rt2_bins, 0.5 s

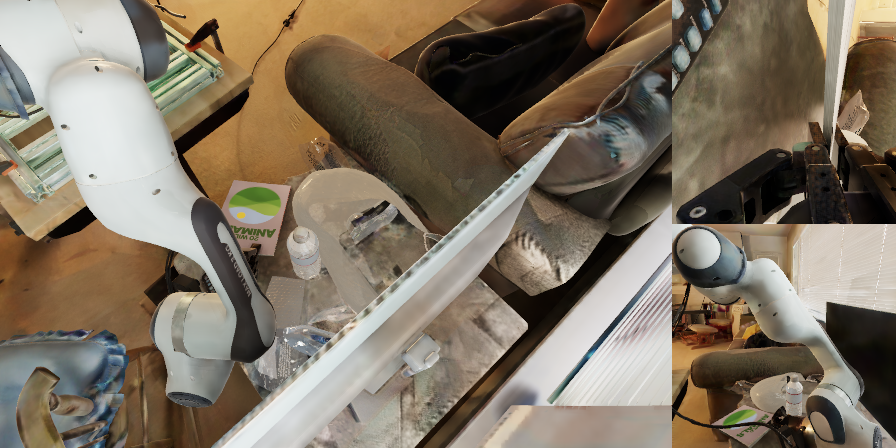R 450 -5 54, -51 74 -43, -27 34 90, 9. Camera 797 -120 814, -30 34 -89, 75 67 0

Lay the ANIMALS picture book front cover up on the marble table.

0 129 127 120 122 124 127 255
